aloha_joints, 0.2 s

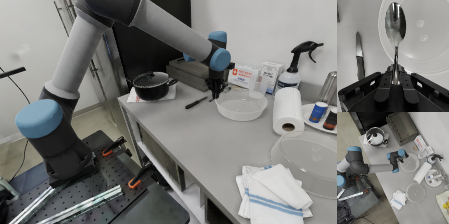R joints -189 -48 85 -127 -90 -17, 711 25 102, 1 0 -100, 15 -99 0, 9. Camera 164 -550 545, 35 75 -56, 87 -49 -12
[-3.297, -0.845, 1.480, -2.209, -1.568, -0.302, 0.11]

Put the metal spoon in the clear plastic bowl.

[-3.366, -0.714, 1.241, -2.094, -1.569, -0.295, 0.00]
